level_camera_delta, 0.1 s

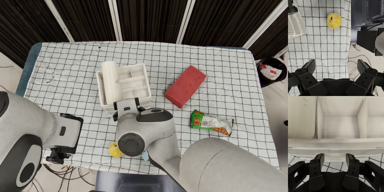R -72 714 212, -11 83 54, 98 0 20, 46. L -250 571 60, 0 100 -5, -10 -4 -99, 85. Camera 861, -1 93 36, 100 1 0

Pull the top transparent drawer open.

R500500500500500500501
